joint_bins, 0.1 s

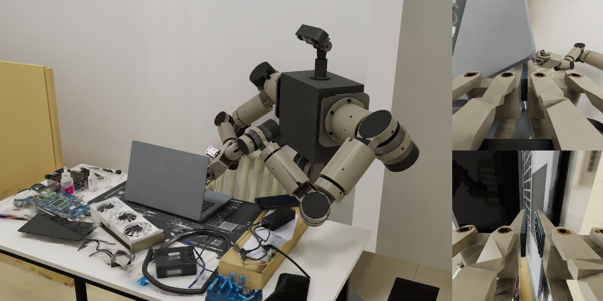R joints 134 -57 -11 104 -56 -45 20, 426 -137 34, 77 61 -17, -13 -10 -99, 8. L joints -137 -81 134 -104 -70 70 -23, 435 69 187, 4 -86 -50, -69 -39 61, 0. Camera 948 1613 831, -32 -88 -34, -94 34 0

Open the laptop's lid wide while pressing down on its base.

128 128 128 128 128 128 128 35 126 129 126 131 125 129 130 0
